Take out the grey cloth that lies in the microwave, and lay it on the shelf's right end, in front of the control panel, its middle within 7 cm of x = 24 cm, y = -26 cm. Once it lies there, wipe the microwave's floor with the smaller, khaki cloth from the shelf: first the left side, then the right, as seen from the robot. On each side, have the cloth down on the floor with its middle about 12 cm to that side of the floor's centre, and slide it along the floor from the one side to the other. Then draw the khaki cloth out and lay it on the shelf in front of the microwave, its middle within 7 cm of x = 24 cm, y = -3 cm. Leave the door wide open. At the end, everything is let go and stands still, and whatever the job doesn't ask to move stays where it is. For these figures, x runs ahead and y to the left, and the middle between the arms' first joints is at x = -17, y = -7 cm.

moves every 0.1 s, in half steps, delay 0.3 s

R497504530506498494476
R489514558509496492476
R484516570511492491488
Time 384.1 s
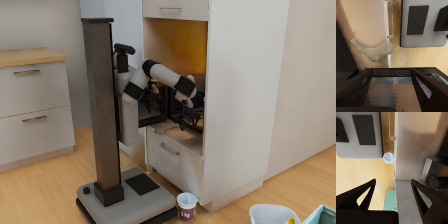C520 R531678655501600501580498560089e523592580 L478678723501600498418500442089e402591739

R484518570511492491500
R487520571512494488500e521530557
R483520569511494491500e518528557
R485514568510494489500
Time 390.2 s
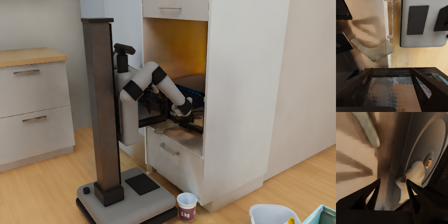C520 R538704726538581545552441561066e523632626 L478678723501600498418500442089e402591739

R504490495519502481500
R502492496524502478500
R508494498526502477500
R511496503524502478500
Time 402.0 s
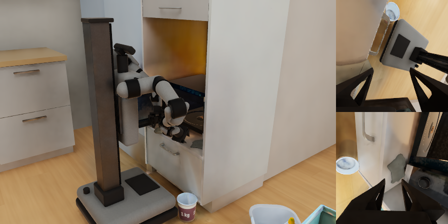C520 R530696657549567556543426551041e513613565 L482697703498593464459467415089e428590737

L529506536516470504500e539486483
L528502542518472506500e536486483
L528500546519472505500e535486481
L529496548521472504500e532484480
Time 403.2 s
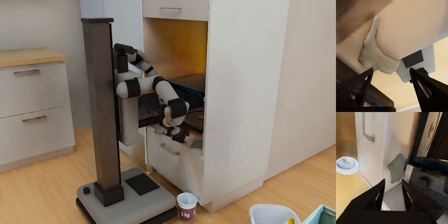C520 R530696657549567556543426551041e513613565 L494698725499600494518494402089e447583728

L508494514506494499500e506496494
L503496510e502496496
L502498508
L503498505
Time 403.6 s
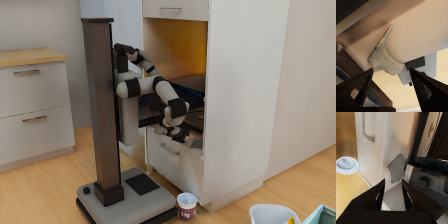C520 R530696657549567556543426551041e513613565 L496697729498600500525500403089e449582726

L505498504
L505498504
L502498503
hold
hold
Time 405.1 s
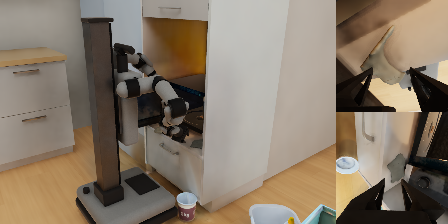C520 R530696657549567556543426551041e513613565 L498707729499600501529502404089e453590726

L509516488498510501500e505520501
L520508479498518501500
L526504473497524502500
L530504468494526501500
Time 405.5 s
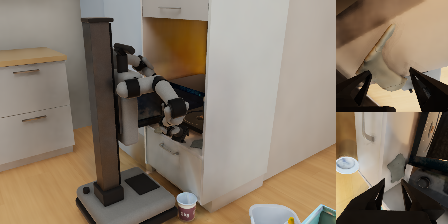C520 R530696657549567556543426551041e513613565 L498711729499600503528503404089e454594726

L516472481497516502500
L503442489
L486434511497494499500
L470442532499484498500
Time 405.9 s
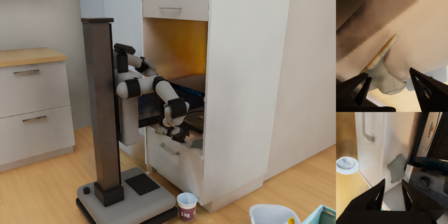C520 R530696657549567556543426551041e513613565 L503711726499600503513503401089e457594724

L461468533500484500500
L470486523500490500500
L481494511497492499500
L484496505498494501500
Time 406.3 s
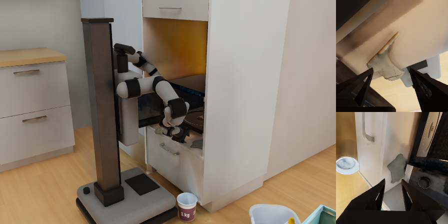C520 R530696657549567556543426551041e513613565 L500700728500600501518501402089e453586725

L488496507498494501500
L489498505
L490498503499496498500
L489498502
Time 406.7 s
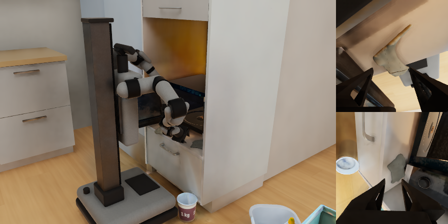C520 R530696657549567556543426551041e513613565 L496699731500600501524501403089e449584727

L489498505498496501500
L491498505
L496498500
hold
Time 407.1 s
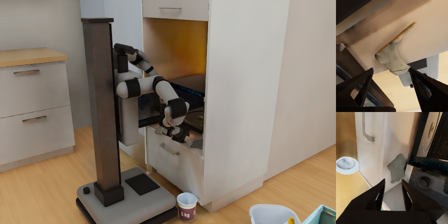C520 R530696657549567556543426551041e513613565 L494699732500600500526500404089e448583728

hold
hold
hold
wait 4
L494524494500496500500
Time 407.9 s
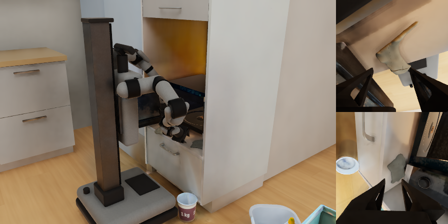C520 R530696657549567556543426551041e513613565 L494698732500600500527500404089e447583728

L492544491503492501500
L489548490503492501500
L491544489
L498536497
L500532500502498499500
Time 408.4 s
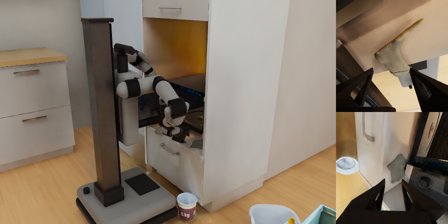C520 R530696657549567556543426551041e513613565 L492703731499600501530501405089e448586728

L499520498
L502516499
L503516501
L501518502
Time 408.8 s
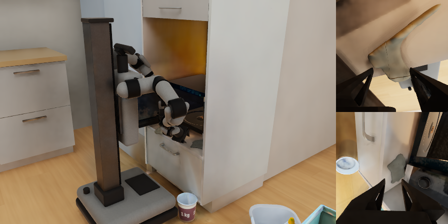C520 R530696657549567556543426551041e513613565 L491708730499600500532501405089e449590729

L501514502
L501514502
L503516501
L502516499
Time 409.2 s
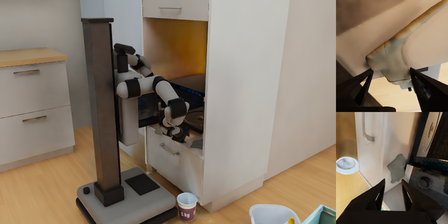C520 R530696657549567556543426551041e513613565 L491711730499600501533501405089e449592729

L502516499
L503514501
L501512502
L501510502
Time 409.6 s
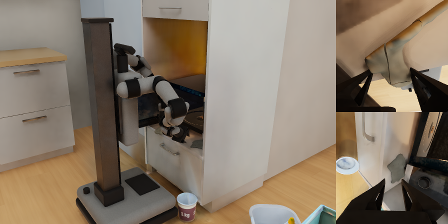C520 R530696657549567556543426551041e513613565 L491712731499600501533501405089e450593729

L500510500
L500510500
L500510500
L500510500
L500510500
L500510500502500499460
L500510500502500499460
L498510504502500499460
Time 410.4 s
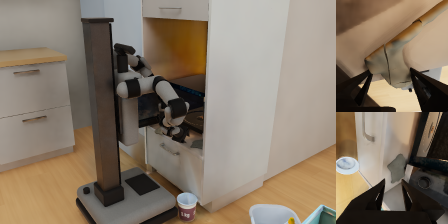C520 R530696657549567556543426551041e513613565 L491712731499600501532502405089e450594729

L493510507503500501460
L493510504503500501460
L493512500501500502472
L493512500501500502472
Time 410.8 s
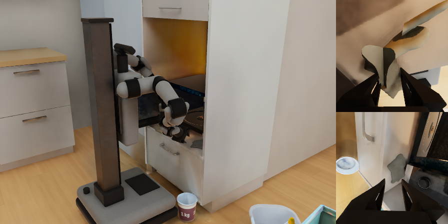C520 R530696657549567556543426551041e513613565 L492712730500600501532501405035e450594729

L492512502501500502472
L491512501
L493510500
L491510501
L491510501
L493510500
L493512500
L493510500
L493510500
L497474495505516497490
L503436489510530494490
L517420490511536491490
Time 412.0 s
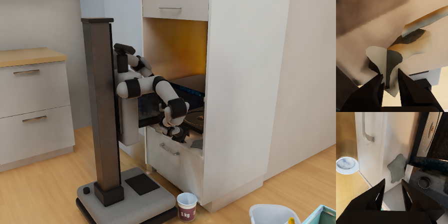C520 R530696657549567556543426551041e513613565 L492712731500600501532501405028e450593728

L534424503513536487490
L534452510512538488490
L531474512511538491490
L533484515511536491485
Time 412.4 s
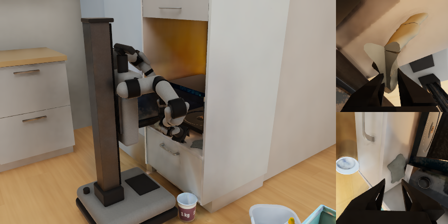C520 R530696657549567556543426551041e513613565 L493701729503600507513507401026e449584727

L541484513510538489487
L542484512510538489487
L538486512508538490487e496496500
L538486512508538490490e490500506
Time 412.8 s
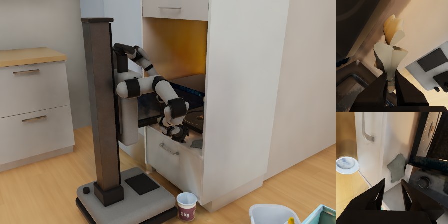C520 R530696657549567556543426551041e513613565 L499696732512598514487515402014e448578724

L536486513508536490490
L537490515511534491490
L542490523514534489490
L553492533522530486490e502518508
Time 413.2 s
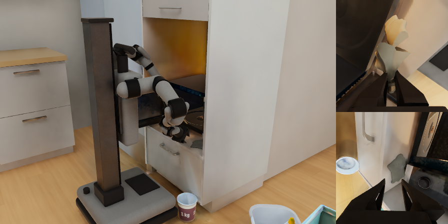C520 R530696657549567556543426551041e513613565 L506692736522596517463524410013e448576724

L554496542527524486490e506530513
L551504546528520485490
L547508551528520485490
L552506548526514484490
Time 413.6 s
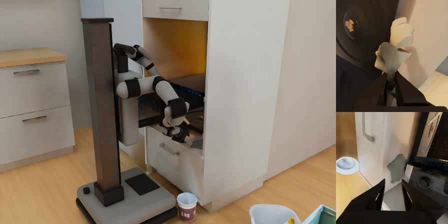C520 R530696657549567556543426551041e513613565 L516690742534591523446539425013e449577724

L555508544521510485490e512548512
L546508537517508485490e506548513
L537514545512498486490
L534514559512494486490
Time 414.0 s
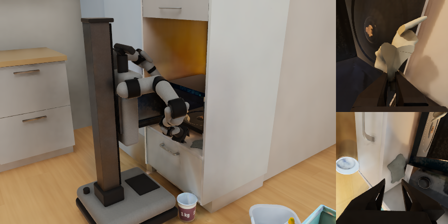C520 R530696657549567556543426551041e513613565 L526689754546581537444558441013e452584724

L546512552511494484490
L536508518505498490490
L534512517504498488490
L540510534508496486490
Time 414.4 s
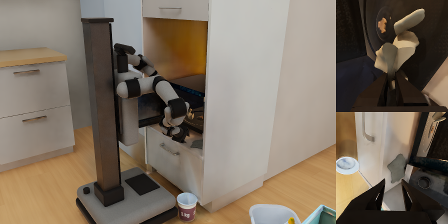C520 R530696657549567556543426551041e513613565 L533690767552572547452570447012e455593726

L539512544509494485490
L529512524505496490490
L525518510502498492490
L521520508500498493490e511538491
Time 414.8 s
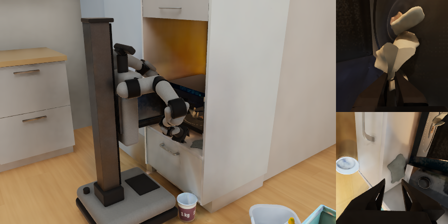C520 R530696657549567556543426551041e513613565 L540691775556564553460577449012e458600724

L514526508499498494490e509536492
L506528506
L504528502
L501532495494500501490
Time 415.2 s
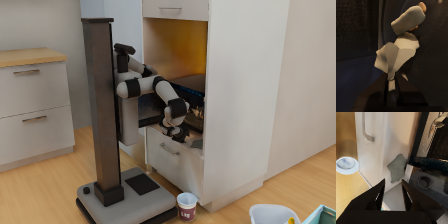C520 R530696657549567556543426551041e513613565 L545691781558558558468581451012e462607722

L502534487493500500490
L504534484493502500490
L506528487493502500490
L507526489493502500490
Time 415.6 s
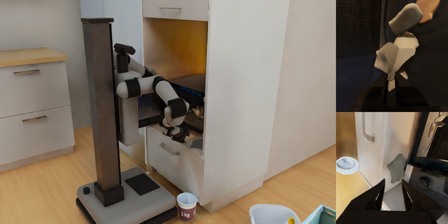C520 R530696657549567556543426551041e513613565 L545692785557556560470582452012e464611720

L503528489
L500528484
L499526482495502503490
L497524483495502503490
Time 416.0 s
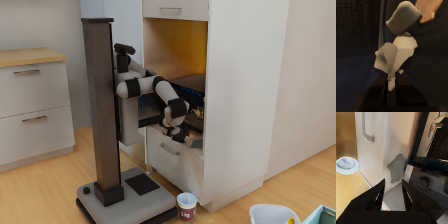C520 R530696657549567556543426551041e513613565 L546693786558556560472582451012e465613718

L499526482494502501490
L499524482494502501490
L497524483495502503490
L499524482495502503490
L499524482494502501490
L487518459490506503490
L473514437488510507490
L471512426486514508490
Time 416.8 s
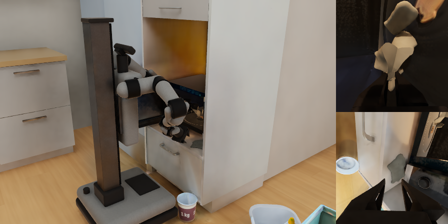C520 R530696657549567556543426551041e513613565 L546694786558555560472582451012e465613718

L475512428487514506490
L496514428489514505490
L511514425488514503490
L527514421488514500490
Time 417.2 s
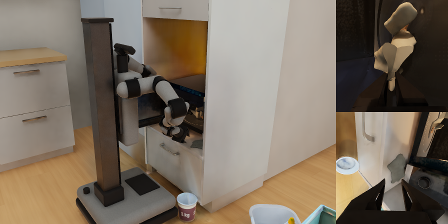C520 R530696657549567556543426551041e513613565 L543694775560561552466578447012e459607724

L533514419488514500490
L538514421488514500490
L542514416487514498490
L547514415486512497490
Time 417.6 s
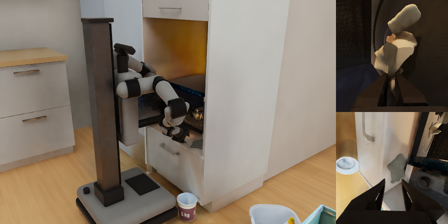C520 R530696657549567556543426551041e513613565 L545694764564563544462575446012e458603724

L548516414485512495490
L554516423482512494490
L554516434484510493490
L530514456489506497490e509524492
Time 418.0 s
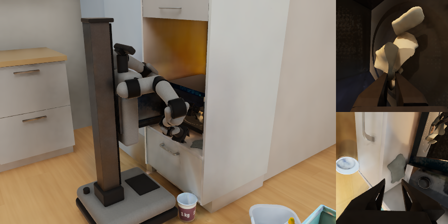C520 R530696657549567556543426551041e513613565 L553694752568564537461574445012e462604722

L534516463489504497490
L537516480490502495490
L537516487491502494490
L521516480492504498490
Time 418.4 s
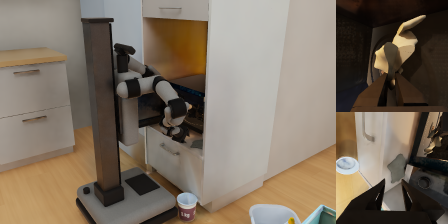C520 R530696657549567556543426551041e513613565 L563694743572563529462571441012e465608718

L519514481493502500490
L522512486493502497490
L522514486493502497490
L515514486492502498490
